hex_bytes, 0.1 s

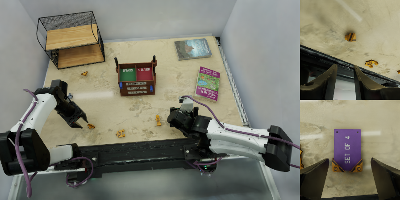R 154 846 342, 0 67 75, 100 -2 2, 79. L -330 813 303, 12 99 1, 68 -9 73, 31. Camera 902, -1 88 47, 100 1 0

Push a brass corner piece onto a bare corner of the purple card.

7FF7FB8038008008001C78147E283381A7E27CDA97
